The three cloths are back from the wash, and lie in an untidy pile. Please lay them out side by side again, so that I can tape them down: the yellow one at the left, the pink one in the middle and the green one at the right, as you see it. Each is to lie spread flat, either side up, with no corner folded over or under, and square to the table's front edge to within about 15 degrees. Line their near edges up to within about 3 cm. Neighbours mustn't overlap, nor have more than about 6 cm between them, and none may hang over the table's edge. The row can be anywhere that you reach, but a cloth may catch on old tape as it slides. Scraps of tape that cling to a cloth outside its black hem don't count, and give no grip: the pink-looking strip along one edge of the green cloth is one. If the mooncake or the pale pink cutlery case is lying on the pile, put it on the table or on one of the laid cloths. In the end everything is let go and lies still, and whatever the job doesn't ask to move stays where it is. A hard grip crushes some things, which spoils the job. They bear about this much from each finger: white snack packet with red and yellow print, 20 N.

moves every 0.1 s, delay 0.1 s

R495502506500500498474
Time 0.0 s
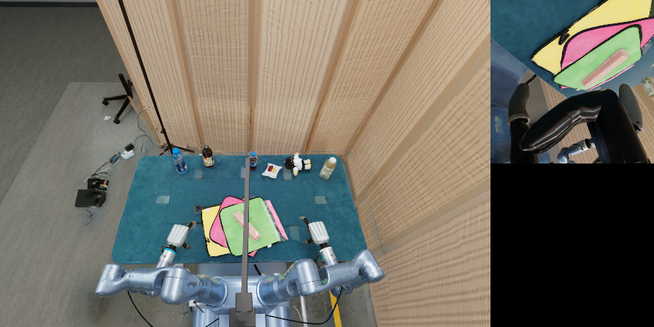C557 R575811352425563520488457590105e616741293 L433818347568572512521465591098e381743287

R490504512499499496474
R477508524498498493490
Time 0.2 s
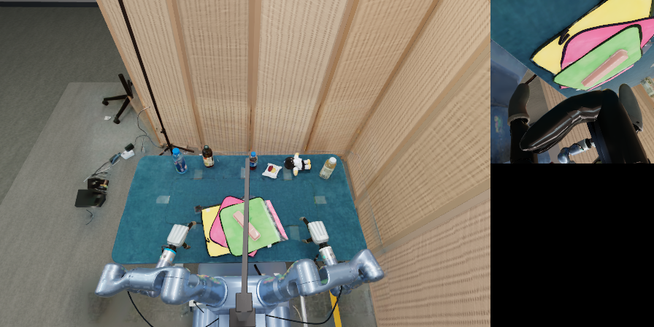C557 R574812354427566520486458590079e615741295 L433818347568572512521465591098e381743287

R469512533497498489500
R460514540496498488500
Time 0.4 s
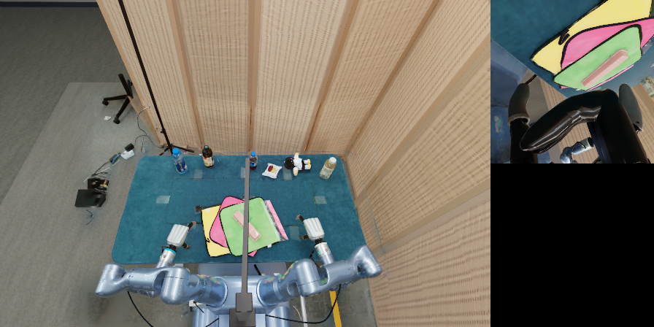C557 R569815361434573518482461590079e614741300 L433818347568572512521465591098e381743287

R457516542496498488500
R455515543496497488500
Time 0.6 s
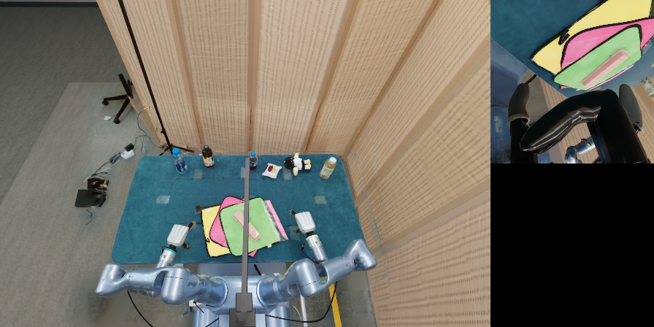C557 R562818369443580516477465591079e610743307 L433818347568572512521465591098e381743287

R455516543496497487500
R454515543496497487500
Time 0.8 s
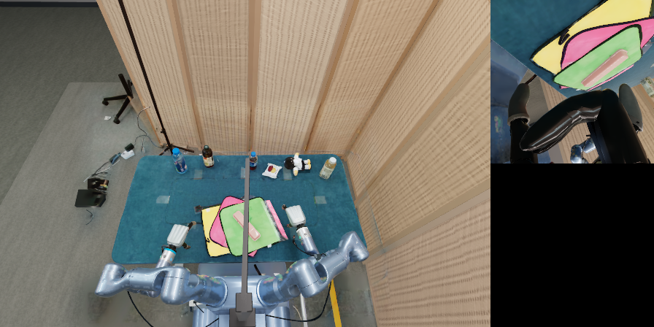C557 R554822378452587513472470591079e605745316 L433818347568572512521465591098e381743287

R454516543495497487500
R456516544496497487500
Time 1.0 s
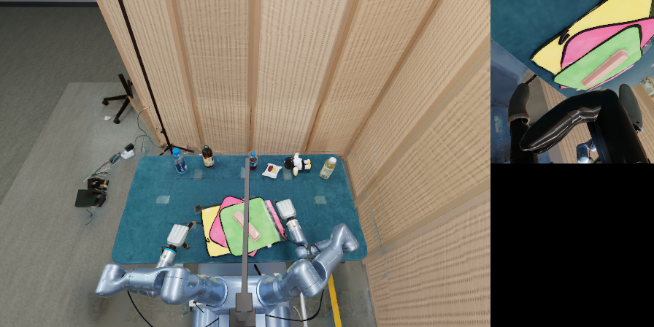C557 R547824384459590511469475592079e600747322 L433818347568572512521465591098e381743287

R456516544497497487500
R456517543496498486500
